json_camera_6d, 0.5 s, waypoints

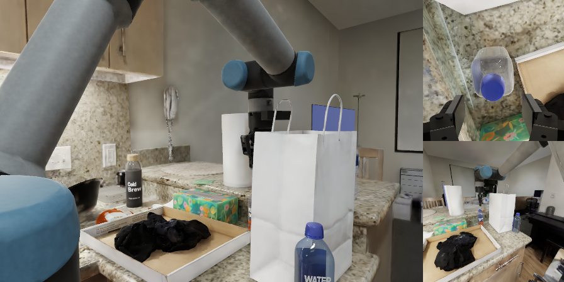R 150 68 822, 1 100 6, -86 4 -52, 50. Camera 361, -1 -100 -7
{"arm": {"position": [0.150, 0.068, 0.822], "rotation": [0.517, 0.048, -0.855, -0.856, 0.044, -0.515], "gripper": 0.050}}

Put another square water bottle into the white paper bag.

{"arm": {"position": [0.148, 0.121, 0.828], "rotation": [0.554, 0.046, -0.831, -0.832, 0.047, -0.553], "gripper": 0.044}}
